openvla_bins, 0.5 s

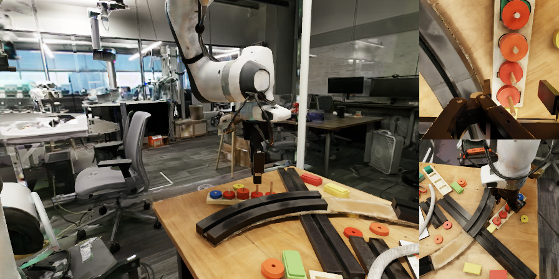R 133 107 654, 3 97 23, 9 -23 97, 55. Camera 338, -3 -97 -23

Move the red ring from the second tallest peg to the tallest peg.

128 145 132 128 128 128 172
